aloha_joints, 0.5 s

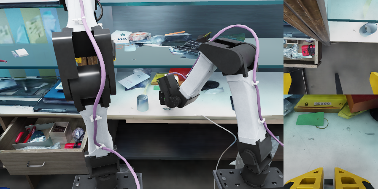R joints 36 115 50 32 39 21, 433 -34 45, 90 -13 -43, -13 -99 1, 8. L joints 12 77 97 -82 6 12, 276 264 297, 47 0 -88, -2 -100 -1, 93. Camera -380 123 540, 86 -2 -51, -4 -100 -1
[0.216, 1.344, 1.688, -1.437, 0.101, 0.215, 1.00, 0.626, 2.006, 0.875, 0.553, 0.678, 0.375, 0.09]

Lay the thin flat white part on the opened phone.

[0.216, 1.344, 1.688, -1.437, 0.101, 0.215, 1.00, 0.421, 1.905, 0.543, 1.072, 0.508, 0.171, 0.04]
